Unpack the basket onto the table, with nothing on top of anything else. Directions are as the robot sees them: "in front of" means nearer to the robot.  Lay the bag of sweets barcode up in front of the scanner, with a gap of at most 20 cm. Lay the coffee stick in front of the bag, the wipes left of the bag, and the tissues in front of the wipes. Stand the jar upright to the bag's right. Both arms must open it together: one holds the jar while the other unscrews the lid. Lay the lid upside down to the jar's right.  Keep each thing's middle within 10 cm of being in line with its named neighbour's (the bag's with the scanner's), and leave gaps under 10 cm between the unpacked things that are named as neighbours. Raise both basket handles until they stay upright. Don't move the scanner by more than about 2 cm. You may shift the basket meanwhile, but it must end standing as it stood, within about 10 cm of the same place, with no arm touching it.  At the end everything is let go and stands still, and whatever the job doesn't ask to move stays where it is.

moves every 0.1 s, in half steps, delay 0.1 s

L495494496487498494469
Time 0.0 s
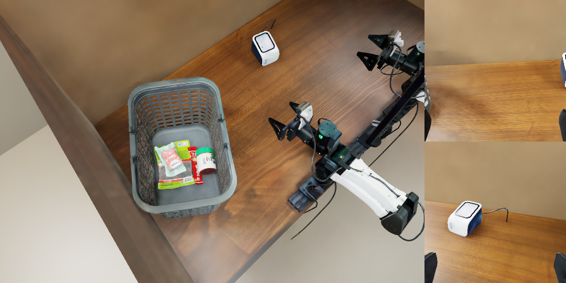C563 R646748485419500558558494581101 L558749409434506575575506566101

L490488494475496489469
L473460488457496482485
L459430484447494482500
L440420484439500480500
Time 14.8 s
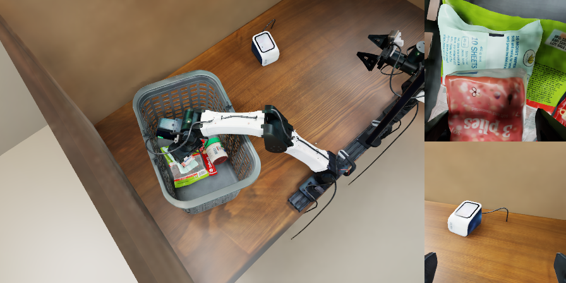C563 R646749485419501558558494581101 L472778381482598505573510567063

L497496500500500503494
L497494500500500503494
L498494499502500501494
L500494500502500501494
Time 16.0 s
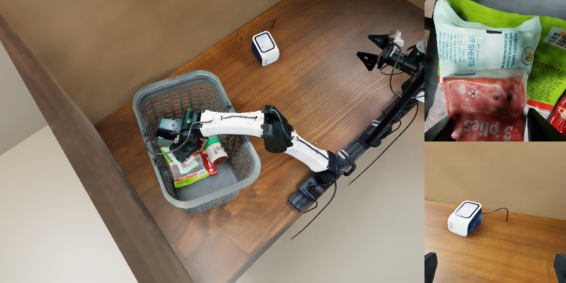C563 R646749485419501558558494581101 L473778381483598505573509567052

L490384502503500521500
L487380503504500524500
L492408501503500518500
L496438502503500513500
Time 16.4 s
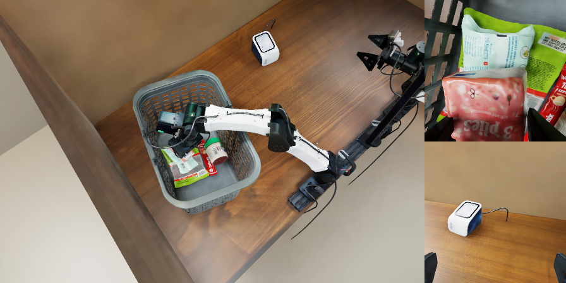C563 R646749485419501558558494581101 L472767381478597506573513567052

L499460502501500508500
L499466502500500506500
L499466502502500507500
L496466502501500508500
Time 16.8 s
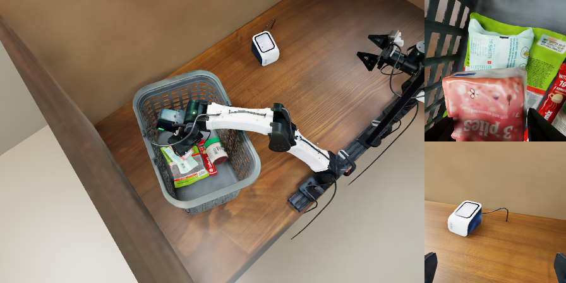C563 R646749485419501558558494581101 L472764381476597506573514567052

L499474502500500506500
L499478502
L499482502
L500490500
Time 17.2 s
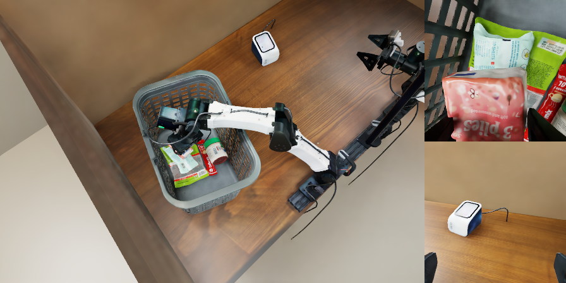C563 R646749485419501558558494581101 L472762381474596506572515567052

L500496500
hold
hold
hold
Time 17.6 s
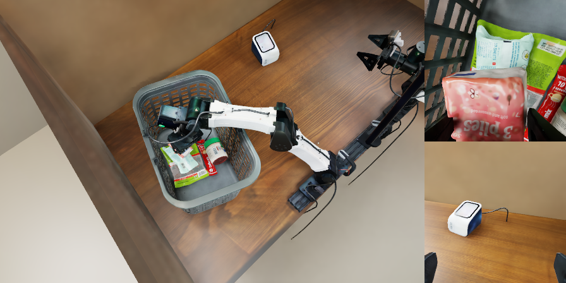C563 R646749485419501558558494581101 L472760381473596506572516568052

hold
L503460505502500510500
L505418509503500521500
L525372523505498528500
L543352533506494531500
L566366542508492525500
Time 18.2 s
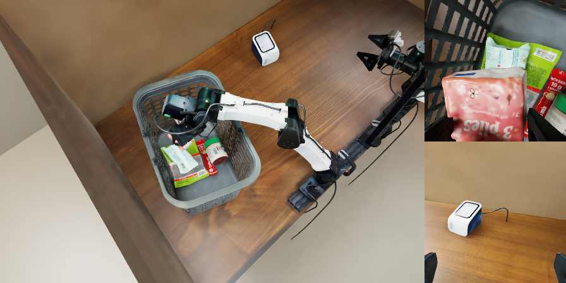C563 R646749485419501558558494581101 L473744383461592508570523568052

L581390547507490516500
L599416547508490509500
L609428547509488505500
L625450544511488499500
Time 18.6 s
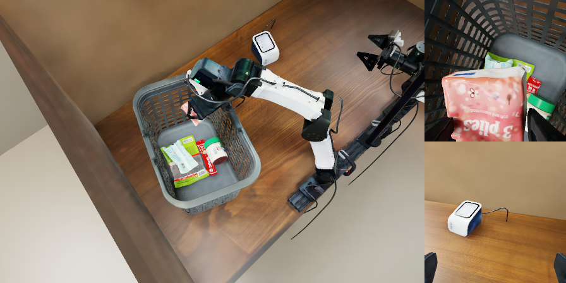C563 R646749485419501558558494581101 L488720393447584512564530570052

L632464545513488497500
L639506543512490486500
L640538544508490478500
L632582545503492469500
